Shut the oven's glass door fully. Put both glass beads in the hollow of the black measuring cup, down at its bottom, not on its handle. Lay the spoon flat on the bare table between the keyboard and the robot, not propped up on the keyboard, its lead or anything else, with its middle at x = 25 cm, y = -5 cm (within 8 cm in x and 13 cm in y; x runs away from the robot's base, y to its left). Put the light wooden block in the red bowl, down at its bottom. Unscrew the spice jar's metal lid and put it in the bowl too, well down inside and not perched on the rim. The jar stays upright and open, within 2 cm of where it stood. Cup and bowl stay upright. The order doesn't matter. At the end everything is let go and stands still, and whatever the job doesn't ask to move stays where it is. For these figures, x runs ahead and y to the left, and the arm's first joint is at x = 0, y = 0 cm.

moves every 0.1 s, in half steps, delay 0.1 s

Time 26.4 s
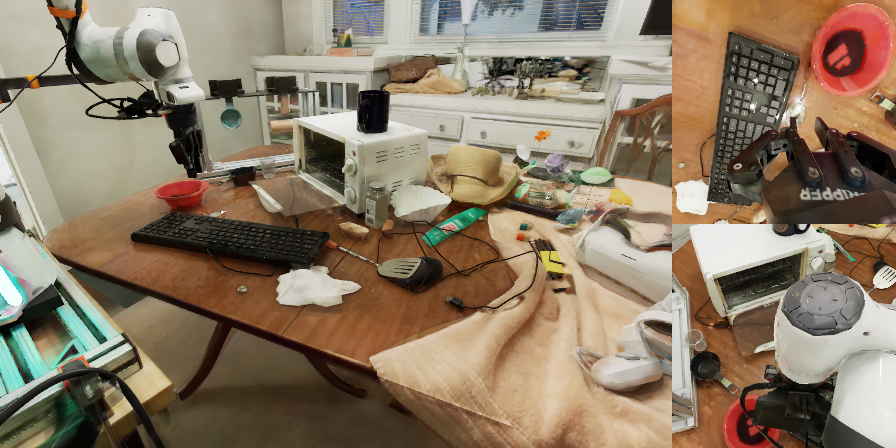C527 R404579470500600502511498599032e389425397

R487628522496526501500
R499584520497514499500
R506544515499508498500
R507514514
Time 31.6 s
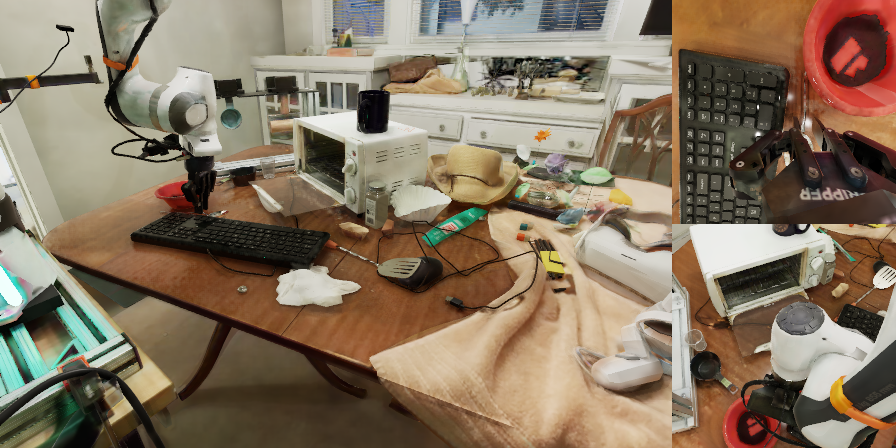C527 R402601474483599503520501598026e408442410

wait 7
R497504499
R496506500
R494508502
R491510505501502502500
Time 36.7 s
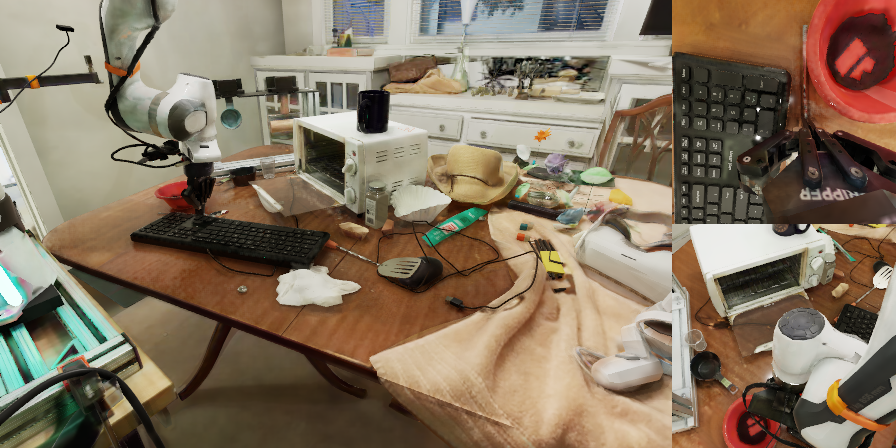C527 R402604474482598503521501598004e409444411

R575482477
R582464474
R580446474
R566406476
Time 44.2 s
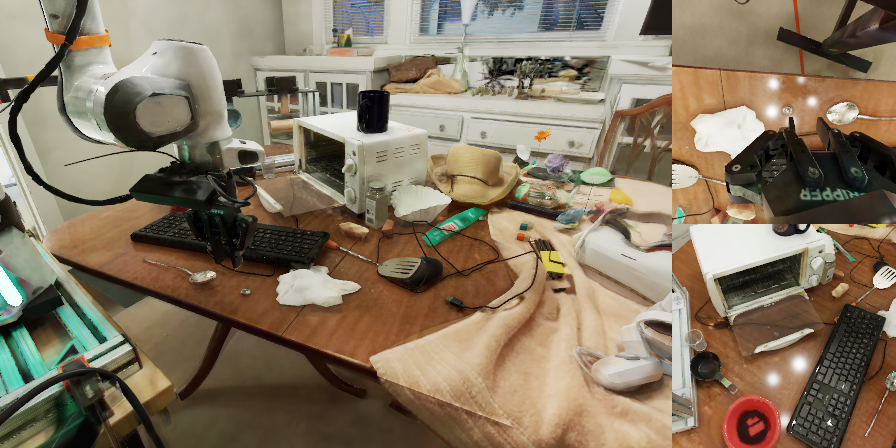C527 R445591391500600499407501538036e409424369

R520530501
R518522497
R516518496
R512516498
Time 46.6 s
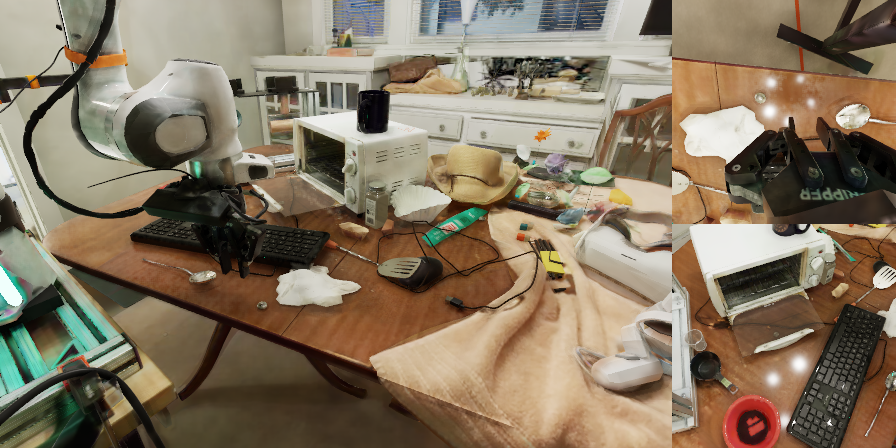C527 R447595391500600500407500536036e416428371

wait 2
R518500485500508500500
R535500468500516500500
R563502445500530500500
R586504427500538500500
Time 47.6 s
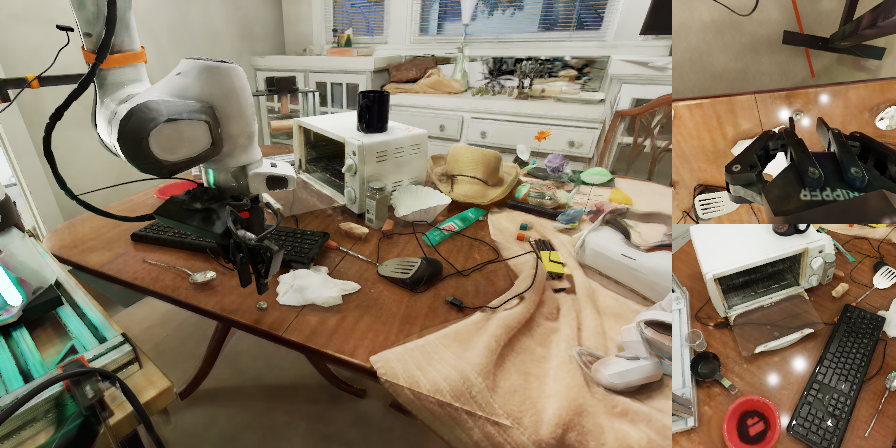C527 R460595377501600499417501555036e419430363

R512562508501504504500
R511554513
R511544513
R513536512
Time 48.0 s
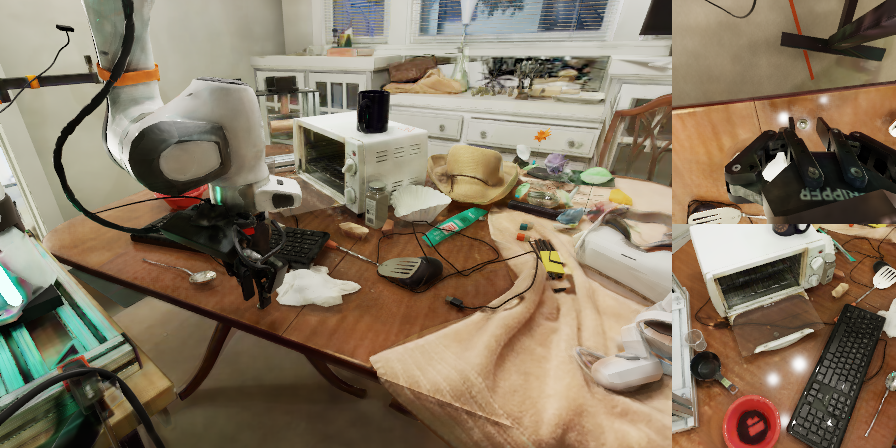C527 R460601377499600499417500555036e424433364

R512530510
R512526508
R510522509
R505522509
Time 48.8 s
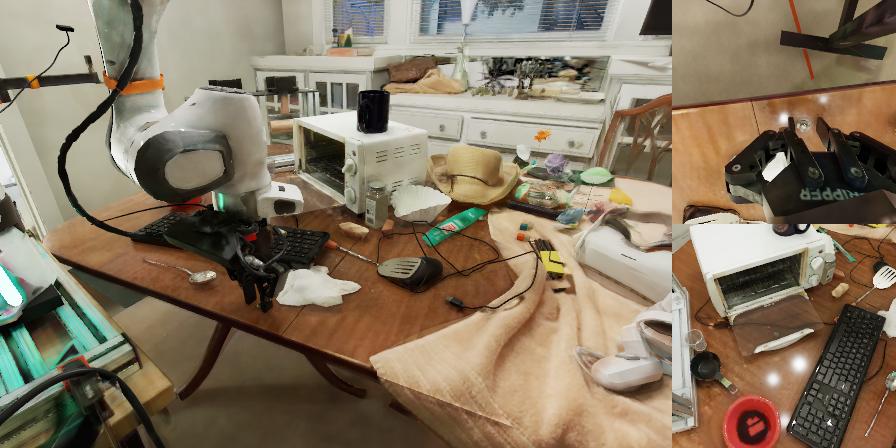C527 R460603378499600500417500556036e427436365

R506514504
R506514504
R504512505
R503510503
R503506501
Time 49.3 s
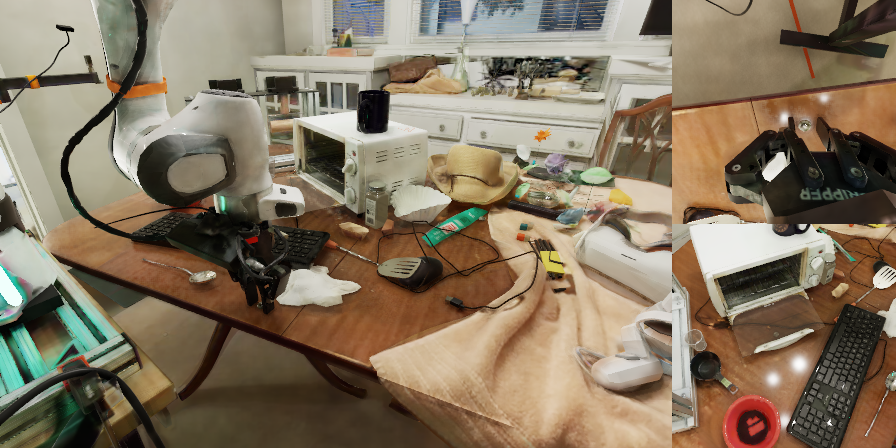C527 R461604378500600500418500557036e428437366

R502502499
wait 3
R500504500
R500508500
R500508500500500500464
R498508501500500500464
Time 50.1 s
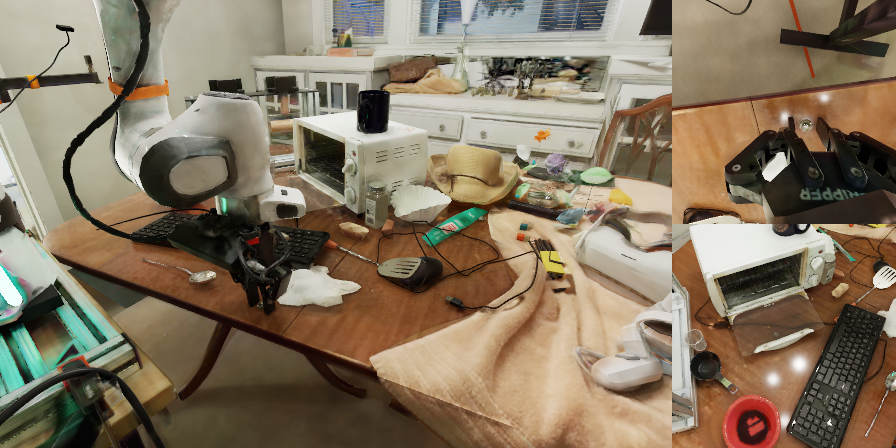C527 R461604378500600500418500557033e428437366

R496508501500500500467
R500500500
R500500500500500500506
R500500500500500500506
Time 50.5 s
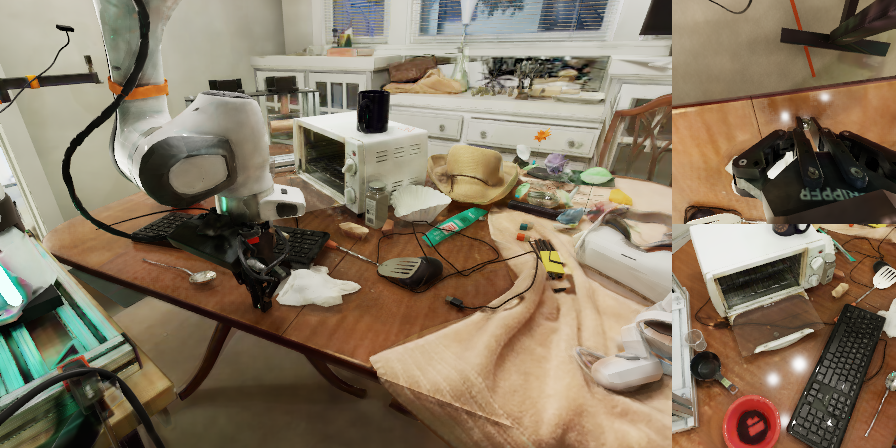C527 R461604379501600500418500557016e428437367

R500500500500500500506
hold
hold
hold
R498500501500500500478
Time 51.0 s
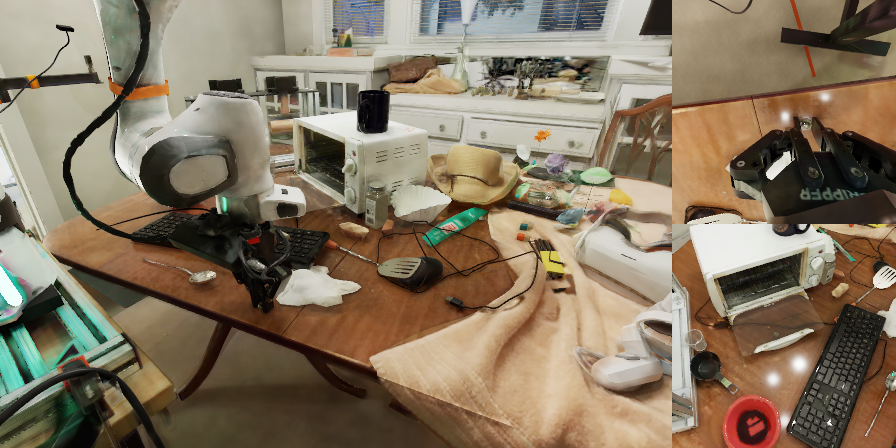C527 R461604378501600500418500557022e428437367

R498500501500500500478
R498498501500500500481
R496494500500500500484
R496494500500500500484
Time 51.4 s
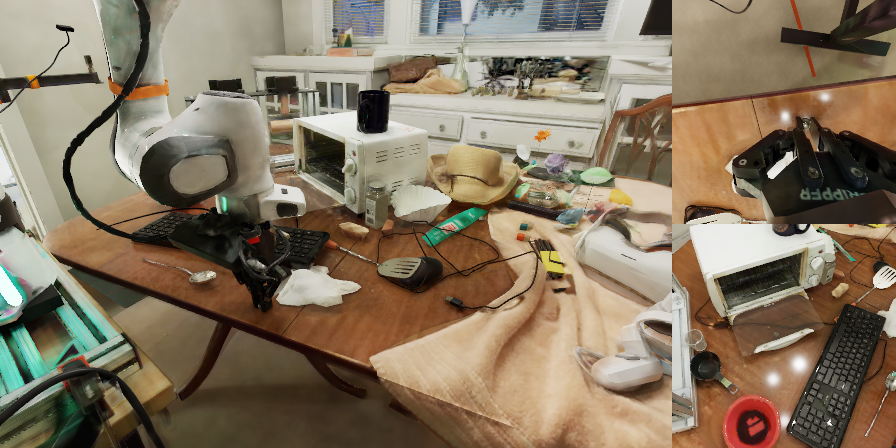C527 R461604379501600500418500557016e427436366

R496494500500500500484
R496494500
R496494500
R496494500
R496494500
R496472500
R496450500
R493408511
R488372515
R477360547498496501490
R463364572498492501490
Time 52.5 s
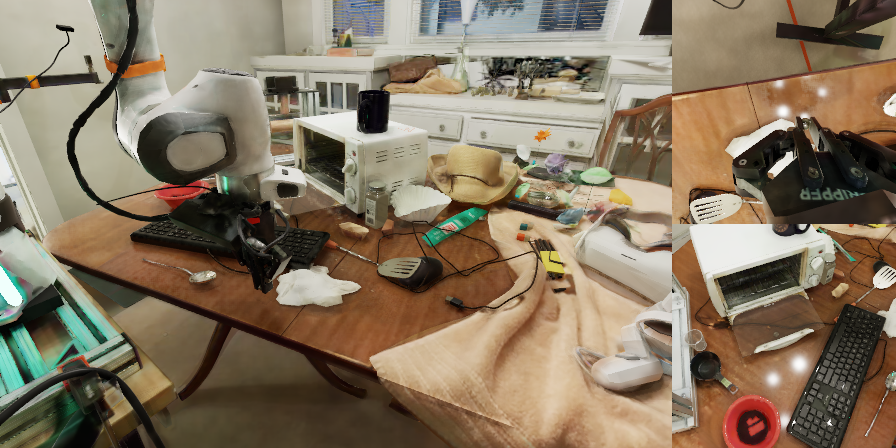C527 R462592386500600504419498559016e418429363

R447402603499490503490
R437440624497488503490
R439470636499488503490
R445486644501492504490
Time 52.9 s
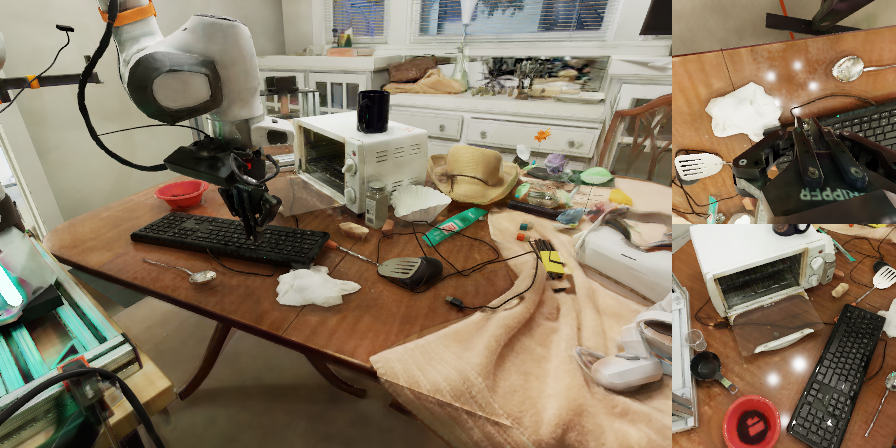C527 R455581403499600505417496555016e405421366

R450492653503494503490
R458494663504494505490
R462496672506494504490
R463500676507494506490
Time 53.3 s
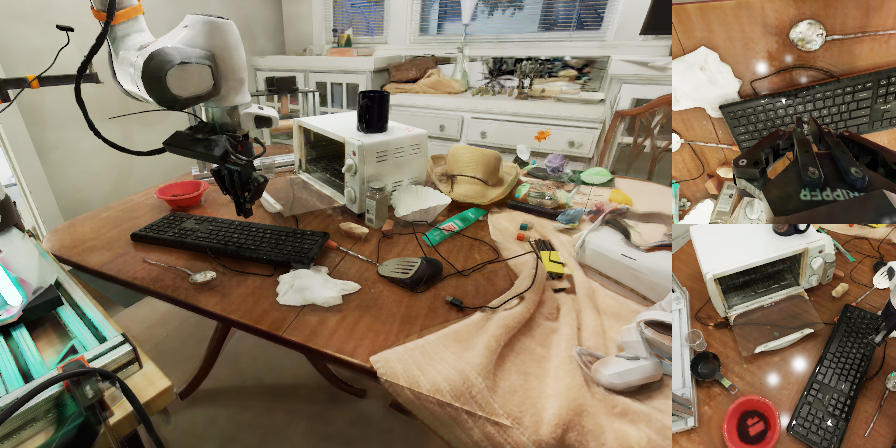C527 R445579429498600508414495551016e404422374

R465504675507494506490
R468508672505494507490
R470510671504494505490
R471510673504494505490
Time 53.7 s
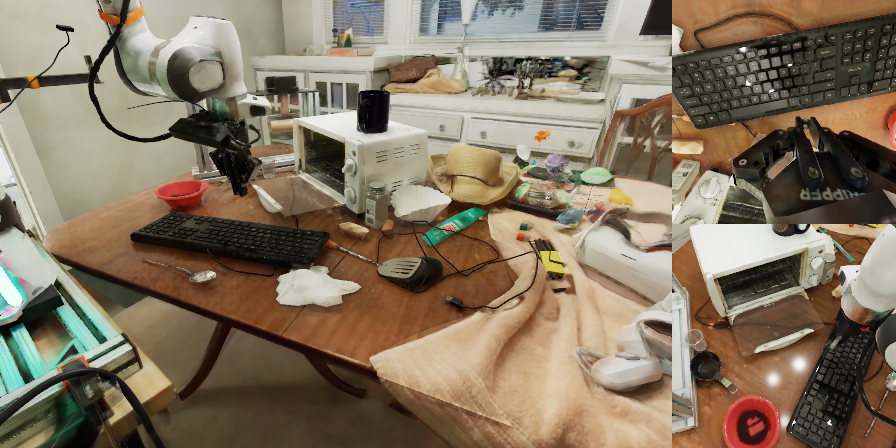C527 R437578454496599512413491548016e407426383

R471510675504494505490
R471510675504496505490
R474512676503496503490
R474514676503494503490
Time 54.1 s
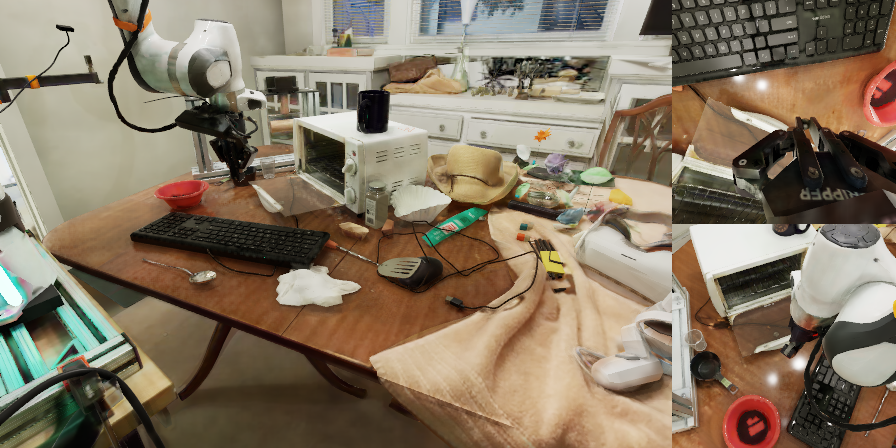C527 R430578477494599516412488546016e410431392

R474514678503494503490
R475514680503494503490
R477516679503494503490
R480518680503496501490
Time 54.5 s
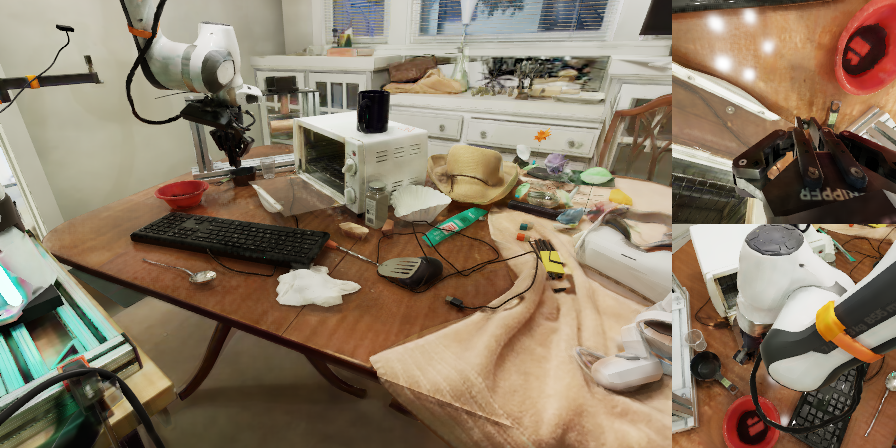C527 R421578505491598519411484542016e411441405

R481536673503496501490
R485552666502496499490
R493574631
R505588599
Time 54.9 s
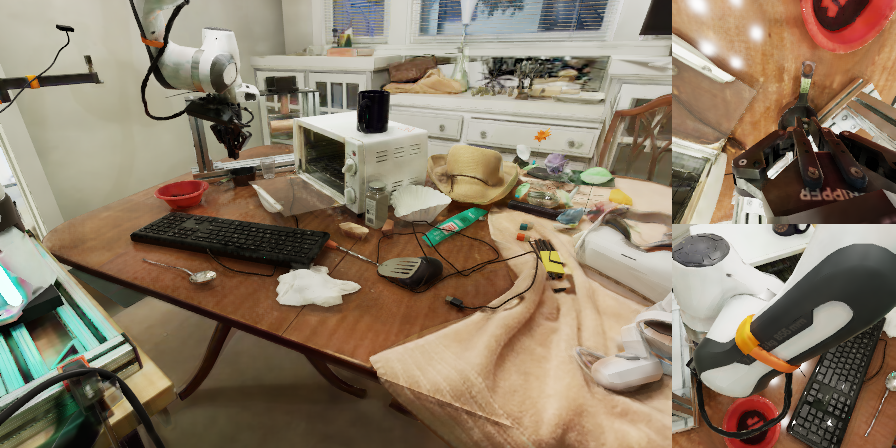C527 R414580526490597522410482539016e410450416

R518572560
R528548534
R531522520
R532506512
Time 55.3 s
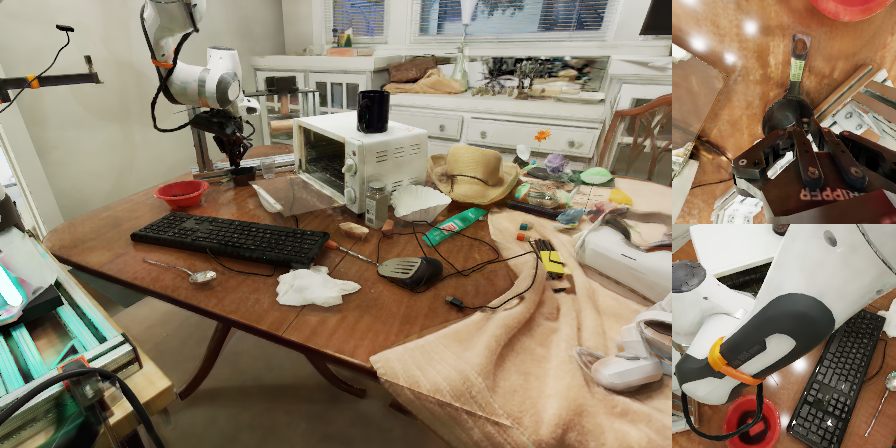C527 R412590535489597522410480539016e410461424

R528500507
R525502504
R520504501
R511506502
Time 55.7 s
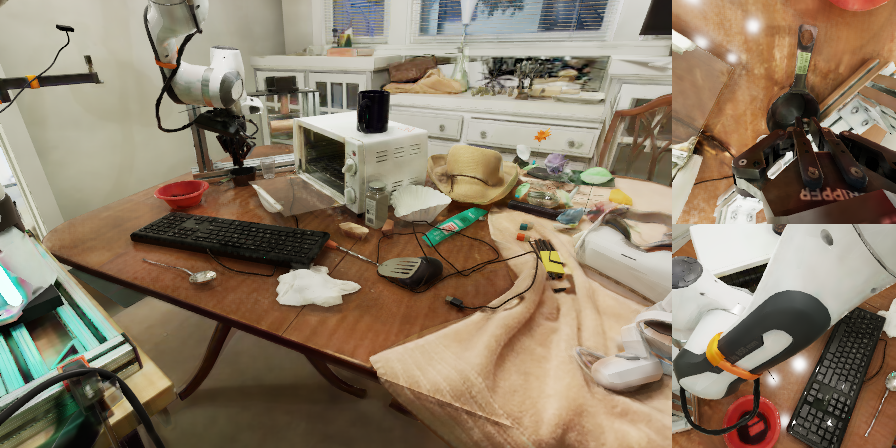C527 R415589536490597521410483539016e410463424

R504506500
R500504500
hold
hold
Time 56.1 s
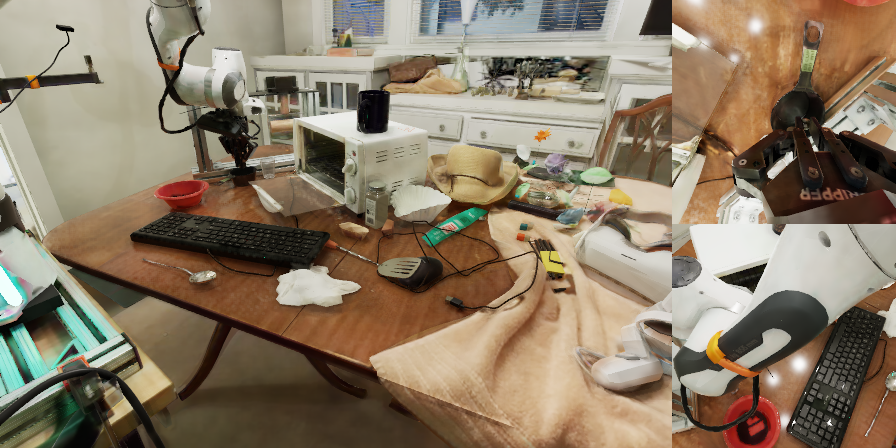C527 R416591536491597521410483540016e411464425

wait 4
R499516498503500501490
R499534496
R499544496
R499550498
R499542503
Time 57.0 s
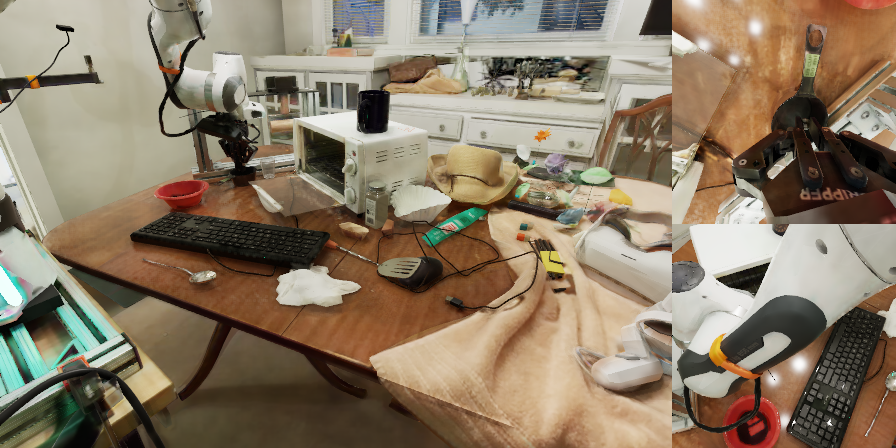C527 R415595534490598520410483540016e411466425

R500532506
R502522510
R504514511
R504510511
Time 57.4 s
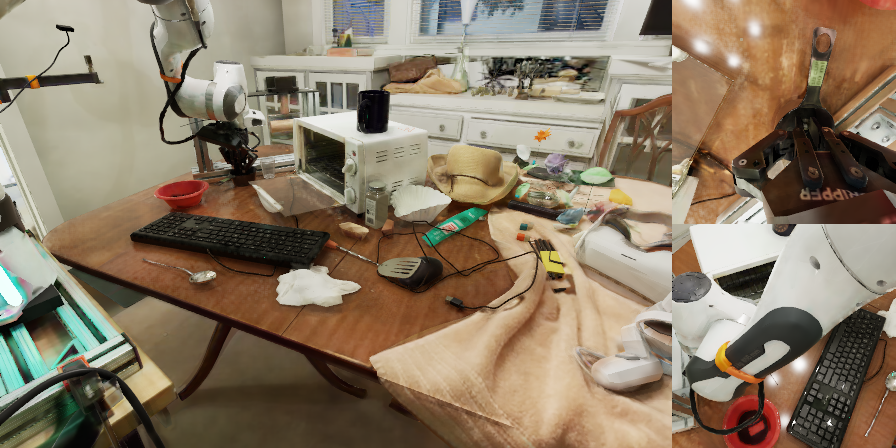C527 R415599534490597520410482540016e411468426

R503506509
R503506509506500498514
R503504507506498498508
R503504507504500499508
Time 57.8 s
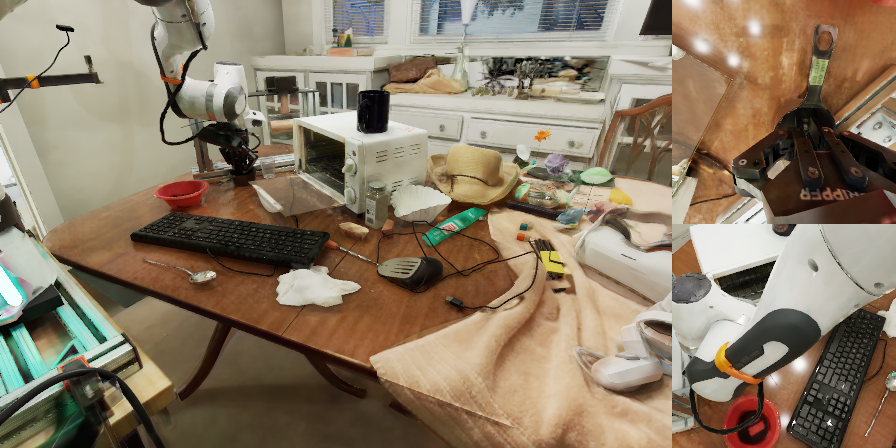C527 R415599535490597521410482540025e411469427

R501504504
R501504502
hold
hold
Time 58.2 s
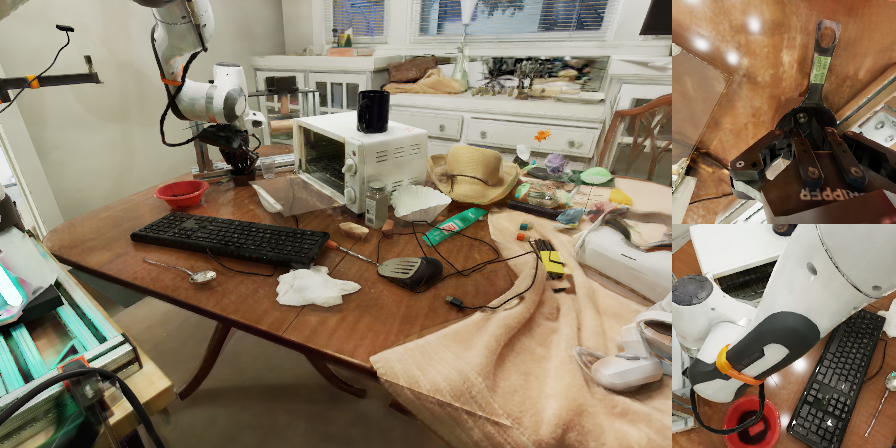C527 R415600535491597522410482540024e411469427

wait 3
R498498494
R498500490
R498500488
R498500488
R496500489
R496498489
R494498489
R497498491
R497496491
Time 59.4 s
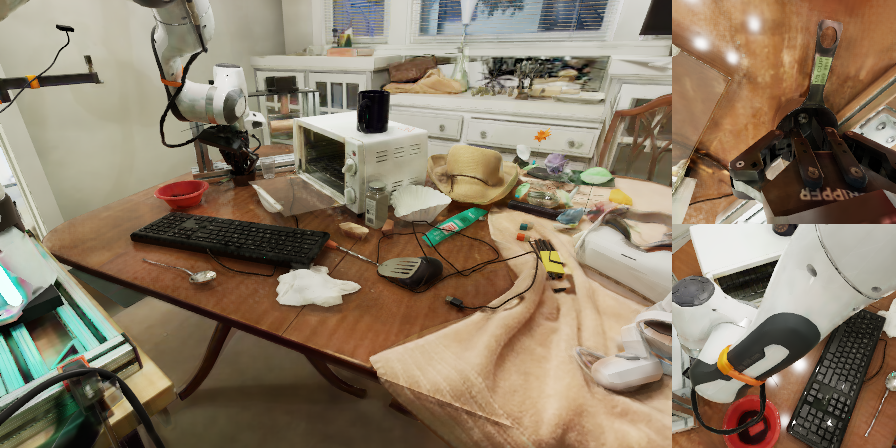C527 R415600535490597522410482540024e411469427

R500494494
R502494495
R502492495
R502492495
R500494496
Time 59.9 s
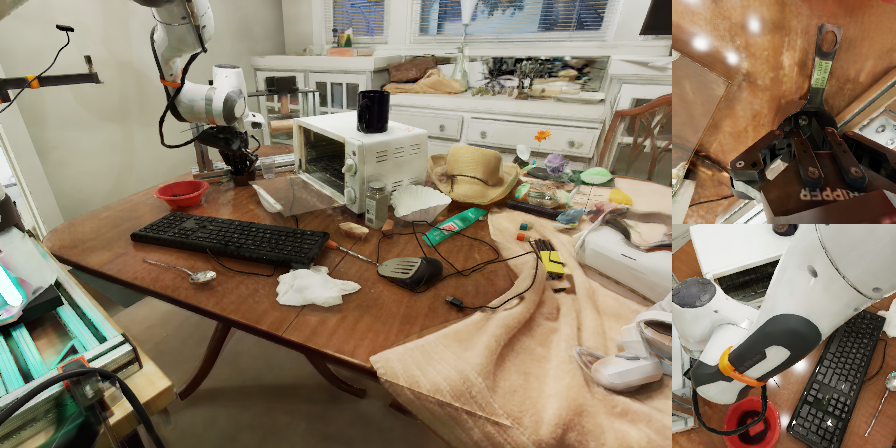C527 R415600534491597522410482540024e411469427

R501496497
hold
hold
hold
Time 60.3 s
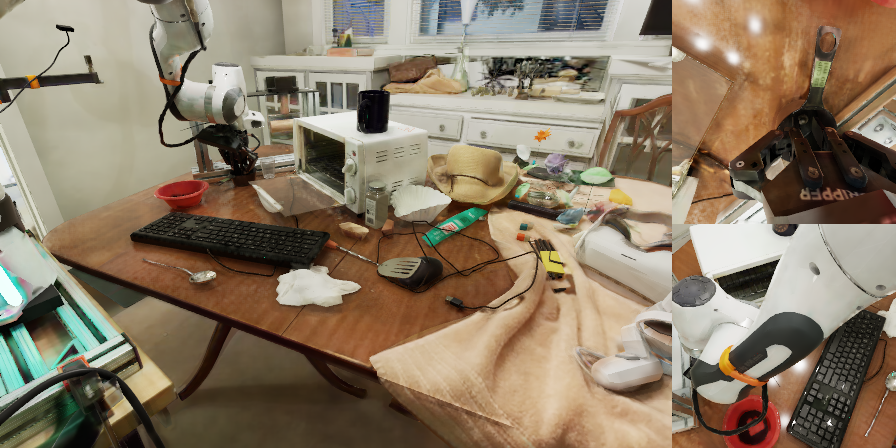C527 R415599534491597522410483539024e411468426

R500482496
R501460491
R505432473499508498500
R504412454498514494500
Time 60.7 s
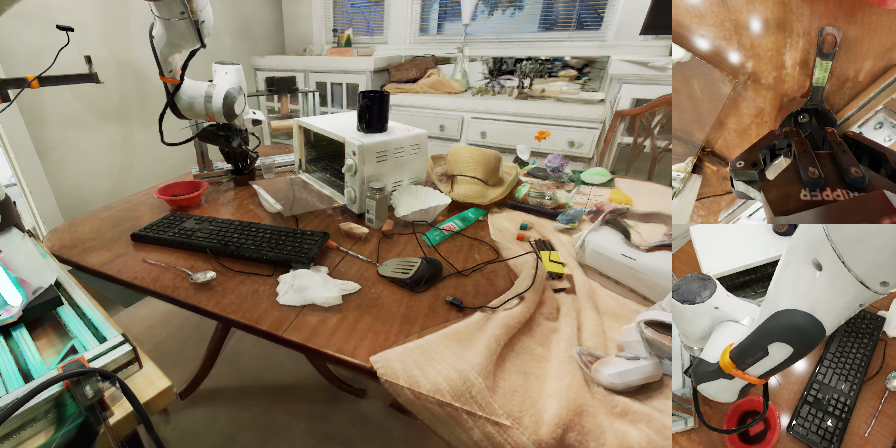C527 R416596533492597522410483540024e410464425

R504424424497532486485
R502446401498548477485
R501468387500558472488
R495476382503562469500
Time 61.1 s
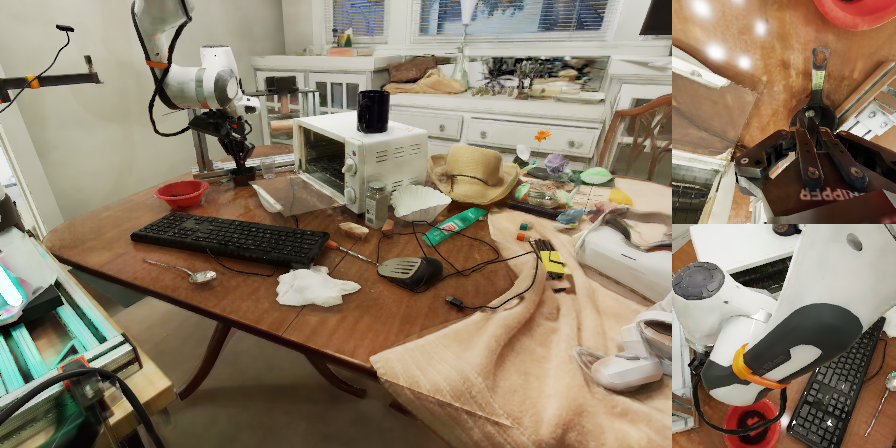C527 R419588522504598521419491559009e401452422

R491480384507562467491
R490480388510562469491
R496506416512550474494
R503534445512538481500
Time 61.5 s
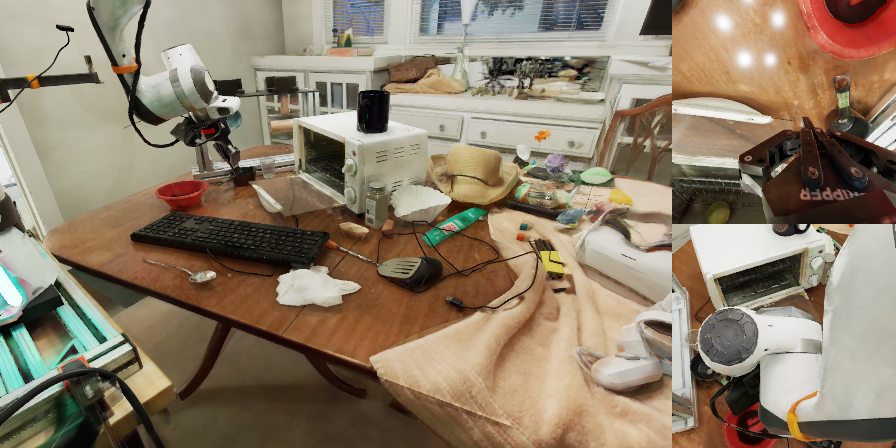C527 R421586505527594519443500582000e382444422

R512560481508520488500
R520576508504506492500
R524582523500498494500
R523578534500494496500
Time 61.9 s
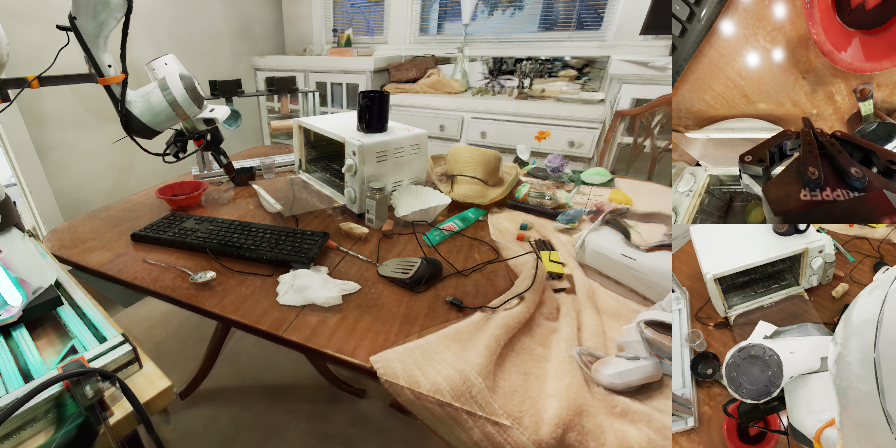C527 R422592499532593519452499588000e373445425

R522566543500494496500
R522556547500494496500
R521542550501494497500
R518534549502494499500
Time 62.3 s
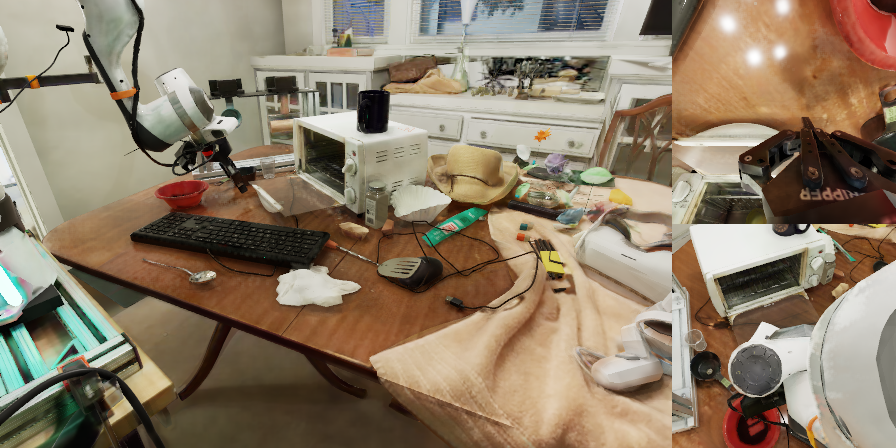C527 R427598501534592518452500588000e374451429

R508528544502494499500
R501526536500492500500
R492526531500492500500
R487526528498490501500
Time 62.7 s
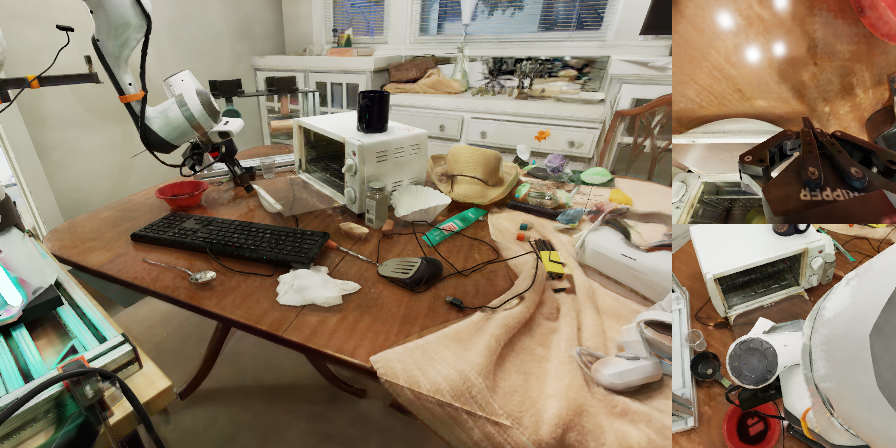C527 R430599503534592519453499588000e376453430

R489524528497490499500
R489524528497490499500
R494522524499492498500
R497516516
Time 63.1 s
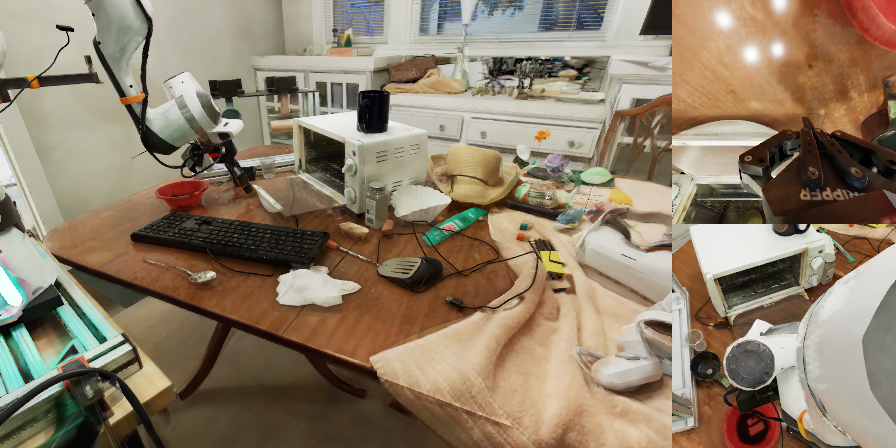C527 R428601505534592520451499587000e376455431

R501510508
R501502504
hold
R499494498
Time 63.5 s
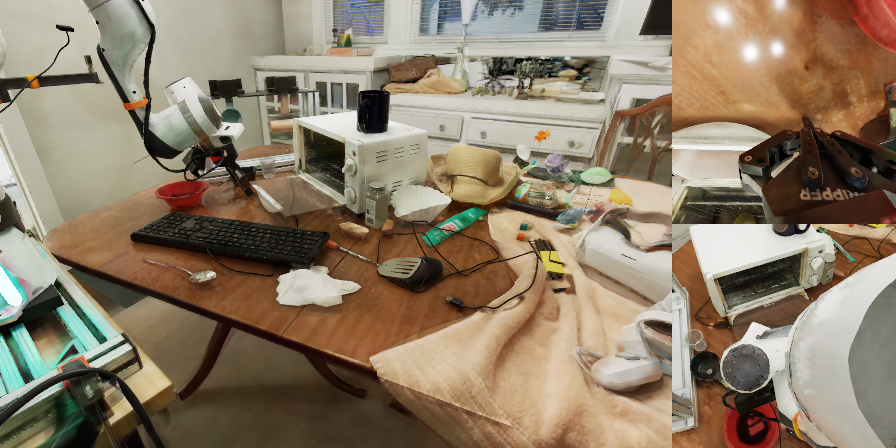C527 R428603507534592520449500586000e376457432

R499494496
R499494496
R499494496
R499494496
R499494496
R498496494
R500496494
R500496494
R500496494
R500496496
R499496496
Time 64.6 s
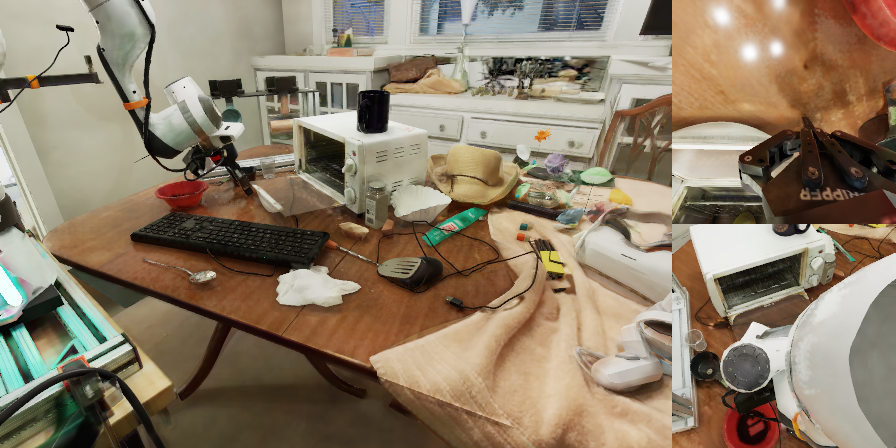C527 R428602506534592520450500586000e376457432

hold
hold
hold
R503492501
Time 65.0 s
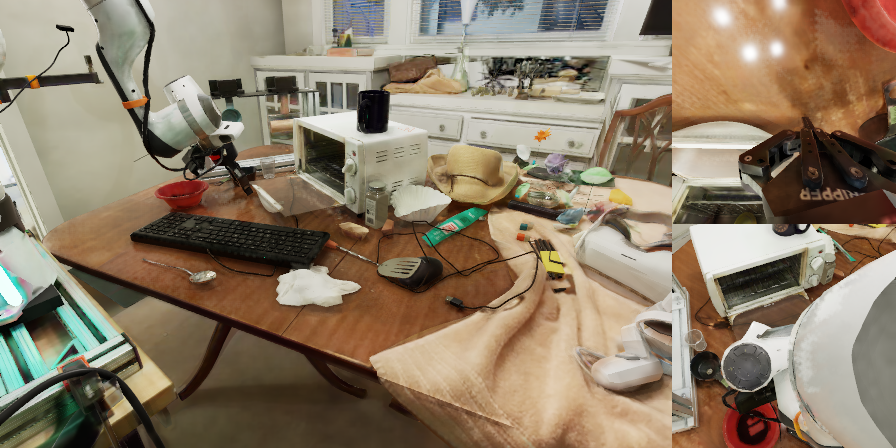C527 R428602506534592520450500586000e376456432

R503484503
R503470503
R505458502
R509444501
R515432505
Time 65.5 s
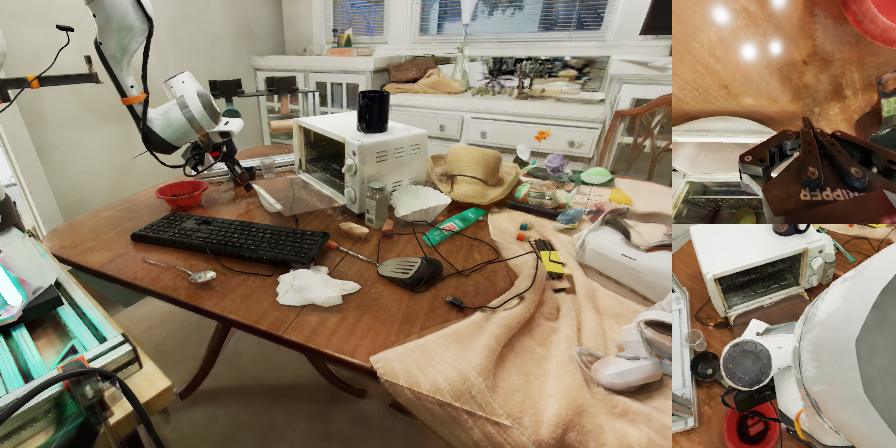C527 R428598506533592521449499586000e376453430

R524414512
R535400519
R548390527
R557384534
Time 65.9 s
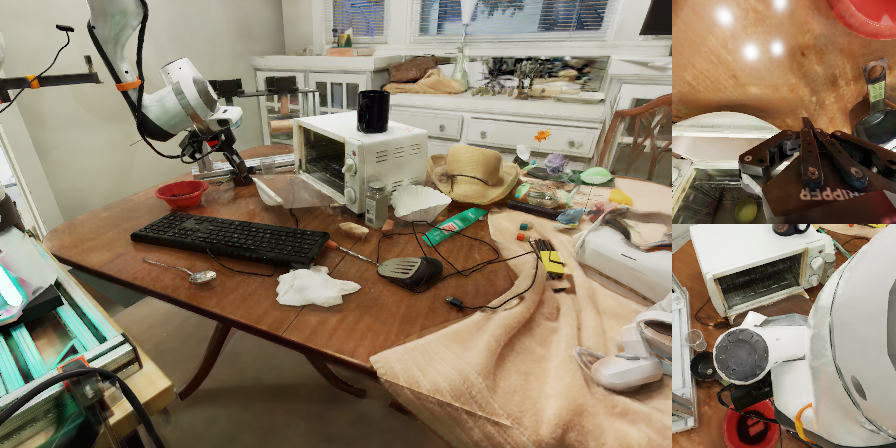C527 R429589506533592519449500586000e378447425

R570386540
R581392545
R590404552
R596416556
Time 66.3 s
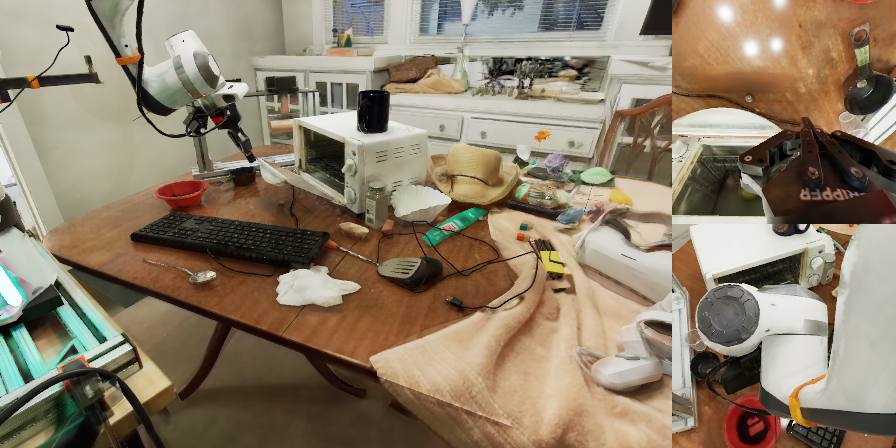C527 R435574510532592520449499586000e383440419

R598432557
R599444559
R594458557
R589468556
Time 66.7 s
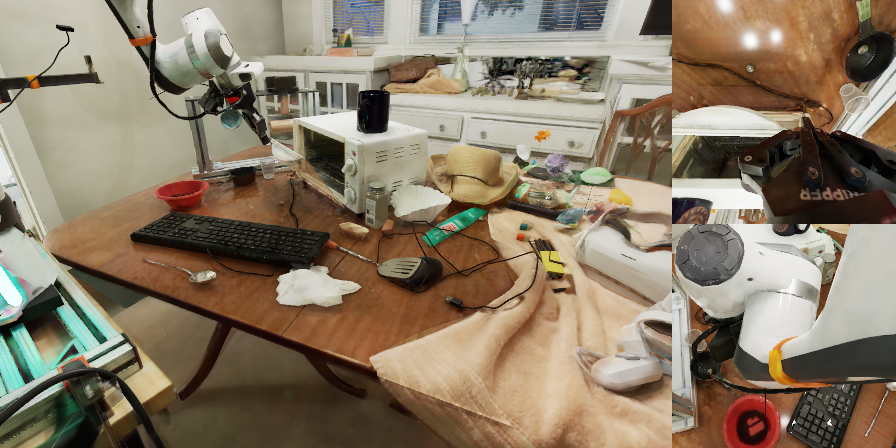C527 R446564516533592521449499586000e388438416

R580482554
R571492555
R561502550
R555506546
